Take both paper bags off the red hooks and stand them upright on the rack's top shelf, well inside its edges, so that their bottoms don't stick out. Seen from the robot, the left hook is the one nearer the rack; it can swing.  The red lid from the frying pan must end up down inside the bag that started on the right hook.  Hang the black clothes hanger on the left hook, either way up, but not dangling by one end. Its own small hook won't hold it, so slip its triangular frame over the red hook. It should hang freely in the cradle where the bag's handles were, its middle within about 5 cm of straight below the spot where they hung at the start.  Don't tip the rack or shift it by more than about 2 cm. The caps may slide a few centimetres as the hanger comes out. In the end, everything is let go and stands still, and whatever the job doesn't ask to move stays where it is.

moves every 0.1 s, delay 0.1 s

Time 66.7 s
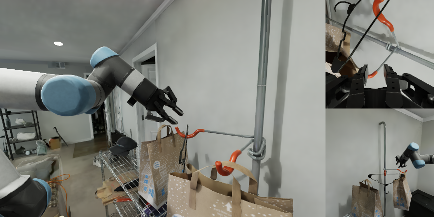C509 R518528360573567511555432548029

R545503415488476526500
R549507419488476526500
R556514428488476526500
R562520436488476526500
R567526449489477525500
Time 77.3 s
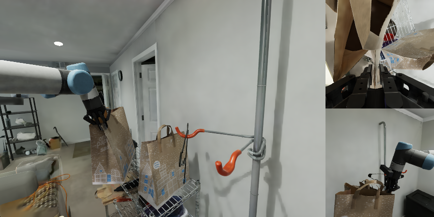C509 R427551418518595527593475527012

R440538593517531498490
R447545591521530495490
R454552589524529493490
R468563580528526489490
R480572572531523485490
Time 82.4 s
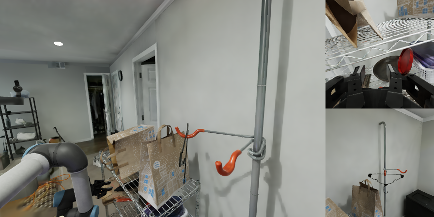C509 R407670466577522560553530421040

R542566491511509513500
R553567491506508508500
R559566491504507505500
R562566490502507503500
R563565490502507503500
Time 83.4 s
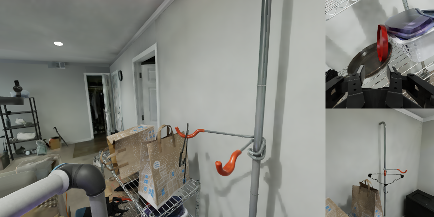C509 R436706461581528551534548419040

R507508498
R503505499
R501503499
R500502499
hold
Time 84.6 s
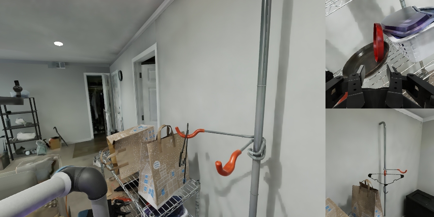C509 R439709461582528550533548419040

R544514517498499499533
R547515520498499499520
R548515522498499499505
R545514523
R541513524
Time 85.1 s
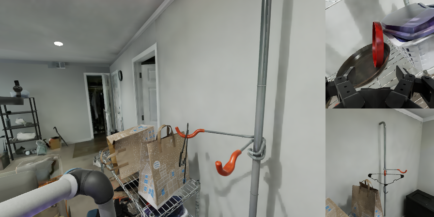C509 R451712466582528551535547419073

R538511524
R536511524
R532509523
R530508522
R526507520
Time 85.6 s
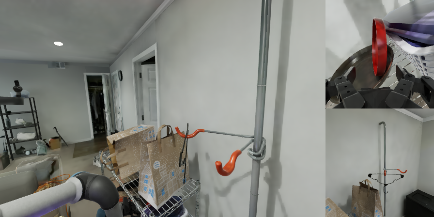C509 R462716474582528551535546419073

R524507519
R518505514
R512504509
R507502505
R504502502
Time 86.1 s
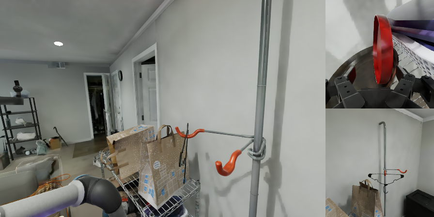C509 R468717479582528551535546419073

R502501501
hold
hold
hold
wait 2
R500500500500500500460
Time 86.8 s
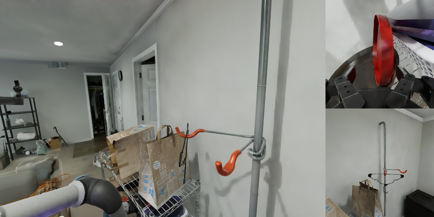C509 R469718479582528551535546418073

R500500500500500500460
R500500500500500500460
hold
R500500500500500500460
R500500500500500500460
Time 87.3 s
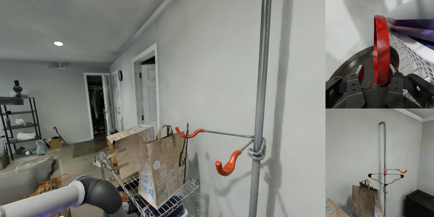C509 R469718479582528551535546418039

R500500500500500500467
R500500500500500500467
R500500500500500500478
R500500500500500500483
R500500500500500500483
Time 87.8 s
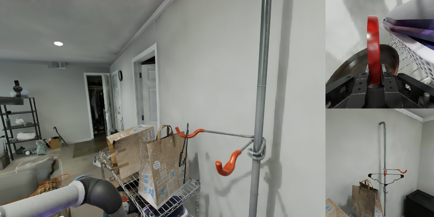C509 R469718479582528551535546418017

R500500500500500500483
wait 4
R497494501
R495489502
R493483504
R491478506
R493480507
R494484506
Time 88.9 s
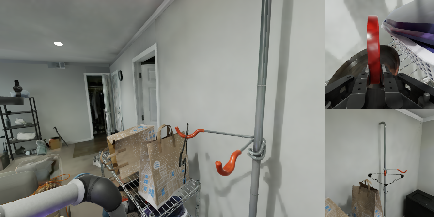C509 R468716479582529550535545418017

R496488505
R498491504
R498493504
R499493504
R499494504
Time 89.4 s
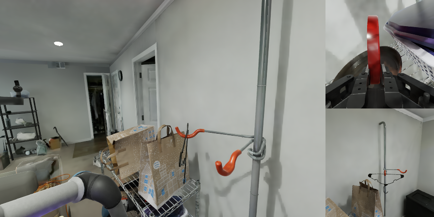C509 R467714479582529550535545418017

R499496503
R500498502
hold
hold
hold
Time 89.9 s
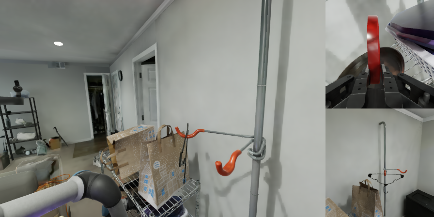C509 R466712480582528551535546418017

R488496498
R475491496
R458485494
R444480492499500500490
R427478489495498498490
R415477486491496496490
R403478483486494493490
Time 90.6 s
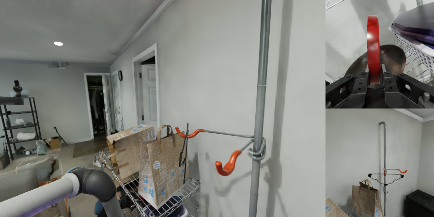C509 R453708479581528551536545418017

R396479480482492491490
R391480479480491490490
R388481478478490489490
R387480477477490489490
R387479477477490489490
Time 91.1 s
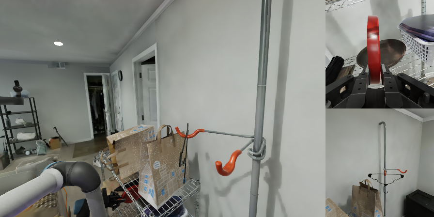C509 R422701473580530552545527415017

R388473477478490490490
R390467478478491492490
R395455479480492495490
R401445481482493498490
R415429484485494504490
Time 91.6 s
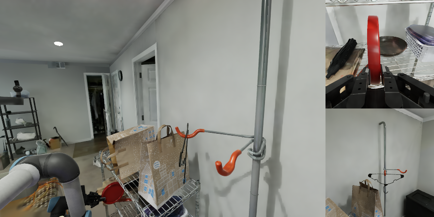C509 R389692467578535553555503417017

R428417486489496508490
R444405489491497512490
R457397491492498515490
R469392493492497517490
R477389495491496517490
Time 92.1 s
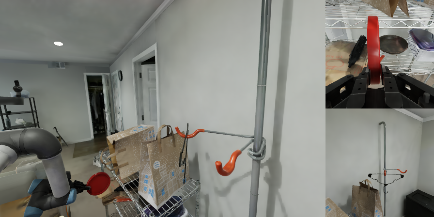C509 R368667465571548551559498419017

R485387496489495517490
R490387497488493517490
R496386497486492516490
R500386497486491516490
R504388495485490515490
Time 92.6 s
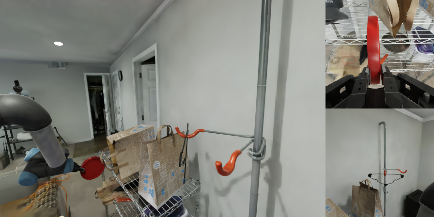C509 R362632465558565549564501423017

R508389494485491515490
R514392489484492514490
R519395484484494513490
R529404475484497512490
R537412468484500510490
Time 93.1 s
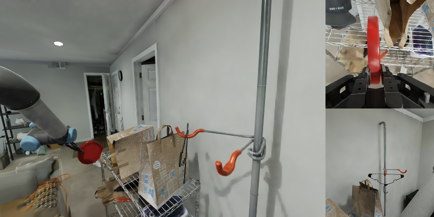C509 R364599463543580542570499429017

R539427465486503508490
R539440465487504506490
R529459474491503504490
R520475483494502503490
R512486490496501502490
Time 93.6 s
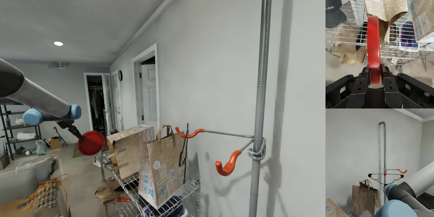C509 R374577454537588530569495428017

R507494495
R504498498
R503499499
hold
hold
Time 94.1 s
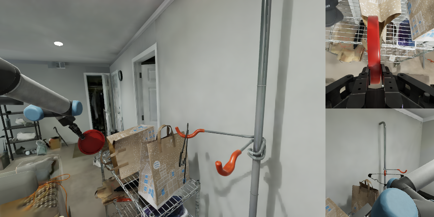C509 R377575452536589527569494428017

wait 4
R503511505500501500490
R506522509499502501490
R511534513499502502490
R514544516498503502490
R516549516498502502490
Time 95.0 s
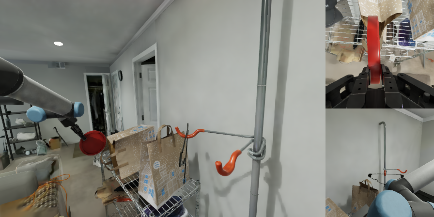C509 R378578454536589527568494427017

R518551516
R519550515499501500490
R520549515500501499490
R522547516501501498490
R524545517502500497490
